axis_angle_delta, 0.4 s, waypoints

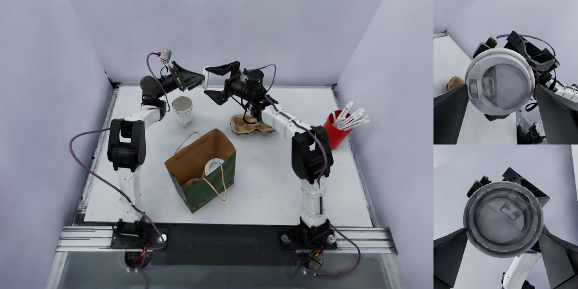R 504 54 298, 59 81 -7, -26 10 -96, 90. L 517 83 299, 38 -89 26, -61 -4 79, 86. Camera -177 19 965, 52 1 -86, 0 -100 -1

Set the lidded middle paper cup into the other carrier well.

right rotation: 0.52 0.11 -0.84 0.7; gripper: 8.6
left position: 0.6 0.2 0.0; rotation: 0.18 -0.01 0.98 2.5; gripper: 7.7
